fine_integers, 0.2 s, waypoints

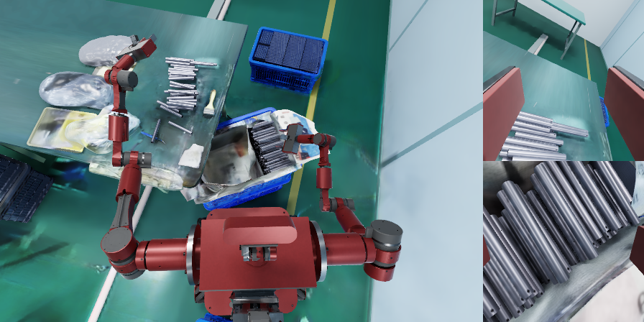R 604 -196 -145, 39 50 -77, 92 -27 29, 92. L 894 426 309, 92 -30 -25, -16 -88 44, 50. Camera 1 35 1124, 35 0 -94, -3 -100 -1
60354,-19556,-14537,-21748,-18060,-9877,9167,89447,42588,30911,21660,1789,15465,5049

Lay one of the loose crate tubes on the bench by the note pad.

61455,-18867,-16457,-20100,-19836,-8546,9164,89446,42592,30915,21655,1793,15463,5048
